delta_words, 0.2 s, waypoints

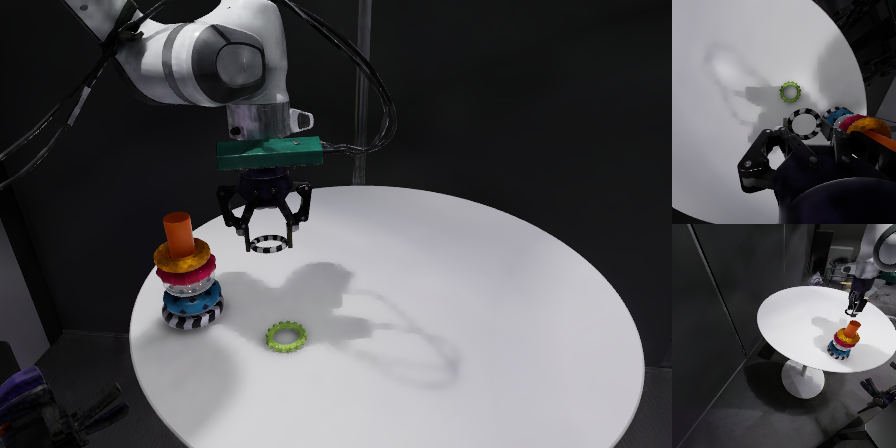R -103 367 609, 3 99 -14, -99 0 -16, 60. Camera 520, 0 48 88, 100 -1 0

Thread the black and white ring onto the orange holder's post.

R left 52 up 61 near 4 tipaway 5 ccw 1 tipleft 1 close 41
